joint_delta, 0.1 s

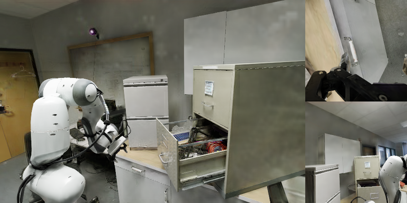R joints 7 9 12 -143 -69 160 9, 484 170 150, 41 -15 -90, -87 22 -44, 88. Camera -173 -562 784, 81 54 -23, 55 -84 -5

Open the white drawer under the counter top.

R512594476575289521656500
